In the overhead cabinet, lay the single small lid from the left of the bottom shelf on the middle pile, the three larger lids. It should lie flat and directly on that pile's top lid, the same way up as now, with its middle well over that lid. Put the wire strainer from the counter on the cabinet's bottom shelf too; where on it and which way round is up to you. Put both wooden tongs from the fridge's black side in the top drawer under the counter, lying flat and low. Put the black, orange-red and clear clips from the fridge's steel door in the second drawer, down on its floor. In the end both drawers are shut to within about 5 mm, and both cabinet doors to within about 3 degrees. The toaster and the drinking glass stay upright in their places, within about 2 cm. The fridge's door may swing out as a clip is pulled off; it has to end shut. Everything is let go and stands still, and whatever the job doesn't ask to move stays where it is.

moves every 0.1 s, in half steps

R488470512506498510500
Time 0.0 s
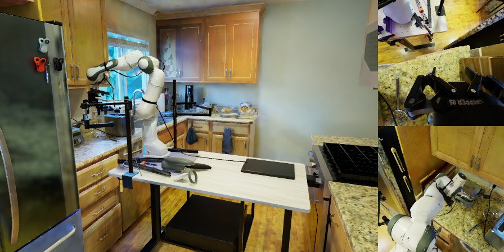C512 R325571696508593464442476422084e433478691

R480440524514498519500
R462392542526496535500
R456354558537494548500
R453328564542492557460
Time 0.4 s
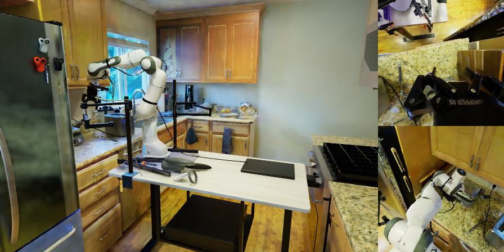C512 R318558702494596474447475419082e438479690

R455320565546490559460
R458324566547490561461
R457330568548490560471
R456336569548492560480
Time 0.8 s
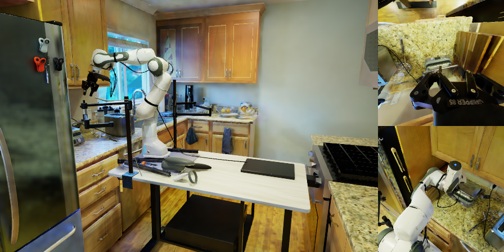C512 R310532710464593493458477412048e450482686

R455336572549492557490
R452336572549492557500
R452334572549492557500
R446334573548494555500
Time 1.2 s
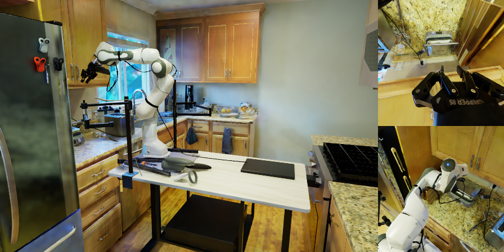C512 R303511719440579509466484407042e456484683

R443334575548494555500
R425362577544494548500
R409388577541496543500
R400450566528498527500
